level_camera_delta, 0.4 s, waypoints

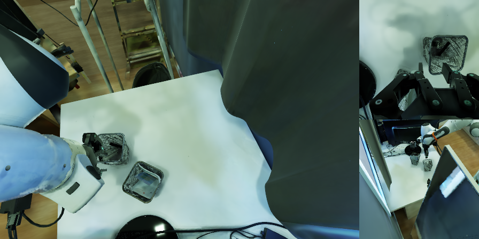R -213 472 103, -2 98 21, -5 -21 98, 41. Camera 628, 1 89 45, 100 -1 0

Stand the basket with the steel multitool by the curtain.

R500555511499501500499
